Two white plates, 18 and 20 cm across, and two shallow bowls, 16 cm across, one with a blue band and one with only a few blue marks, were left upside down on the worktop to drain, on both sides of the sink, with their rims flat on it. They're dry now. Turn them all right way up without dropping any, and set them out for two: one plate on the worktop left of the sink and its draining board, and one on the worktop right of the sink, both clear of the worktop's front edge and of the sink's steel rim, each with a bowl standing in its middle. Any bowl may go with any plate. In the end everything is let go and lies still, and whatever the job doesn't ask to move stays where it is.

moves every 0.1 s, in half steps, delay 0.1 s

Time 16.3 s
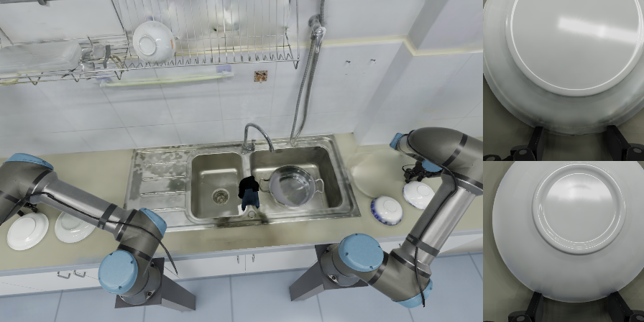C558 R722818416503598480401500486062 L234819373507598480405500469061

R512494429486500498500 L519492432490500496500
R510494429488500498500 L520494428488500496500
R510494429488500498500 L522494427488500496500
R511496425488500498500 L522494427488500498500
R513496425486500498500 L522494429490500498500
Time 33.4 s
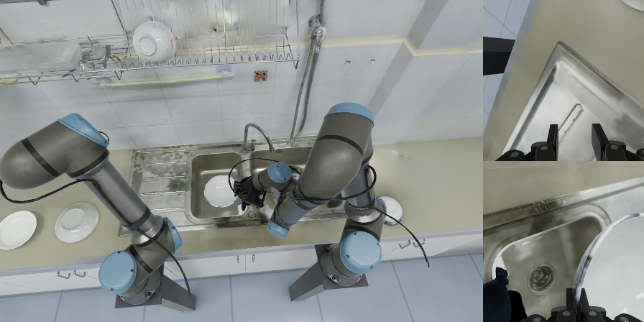C558 R491777381446583509418445515005 L356782387535583457446556563035

L657472510500468500500
L661472509500466500500
L661472509500466500500
L655474508500466498500
L649476507500470498500
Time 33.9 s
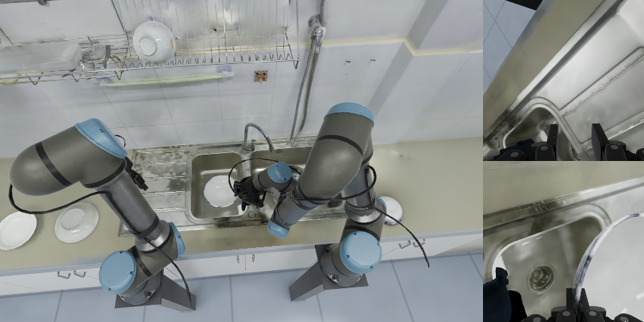C558 R491777381446583509418445515005 L392776390545583468431556546035

L651476507500468498500
L657476506500468498500
L661474505499466496500
L660474502499468496500
L642474501499472494500
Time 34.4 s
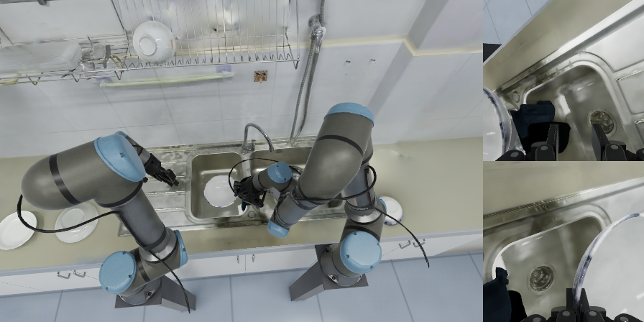C558 R491777381446583509418445515005 L428770391554582481422557527035

L624476498499476494500
L587484498499482496500
L565488497498488498500
L531496499
L512498498
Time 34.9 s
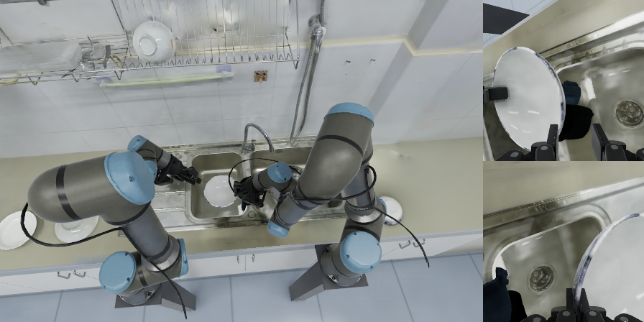C558 R491777381446583509418445515005 L451765391559580490421560514035

hold
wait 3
L508508487
L516516476
L528530476
L533538485
